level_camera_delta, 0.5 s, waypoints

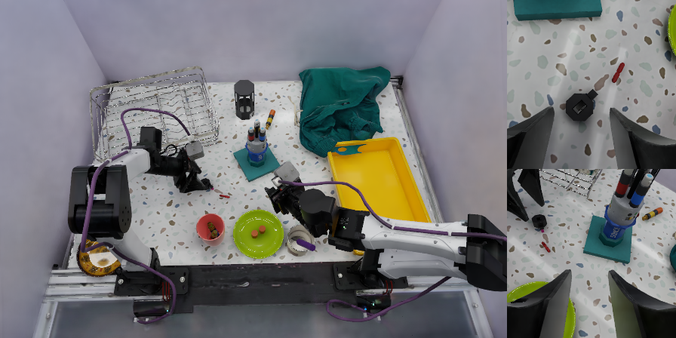R 48 773 388, -58 23 78, 77 -16 61, 40. L -170 905 474, 80 57 17, 30 -14 -94, 58. Camera 961, 0 87 49, 100 0 0

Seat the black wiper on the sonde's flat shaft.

R519462521510520523501 L506490500499502494499
